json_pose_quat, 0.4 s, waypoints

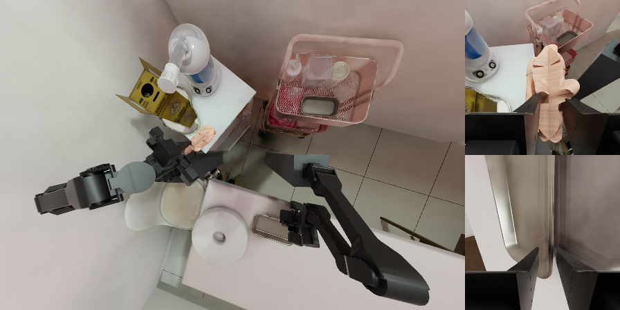R -294 -260 21, -64 13 -76, 72 -23 -65, 20. L 104 132 308, 47 -56 -68, -76 -65 1, 17. Camera 91 -37 709, -4 11 -99, 0 -99 -11
{"right": {"position": [-0.294, -0.260, 0.021], "rotation": [0.262, -0.749, -0.563, 0.230], "gripper": 0.020}, "left": {"position": [0.104, 0.132, 0.308], "rotation": [0.171, 0.833, -0.381, 0.364], "gripper": 0.017}}

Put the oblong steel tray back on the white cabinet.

{"right": {"position": [-0.276, -0.248, 0.037], "rotation": [0.264, -0.751, -0.560, 0.230], "gripper": 0.019}, "left": {"position": [0.104, 0.130, 0.306], "rotation": [0.167, 0.834, -0.382, 0.361], "gripper": 0.000}}
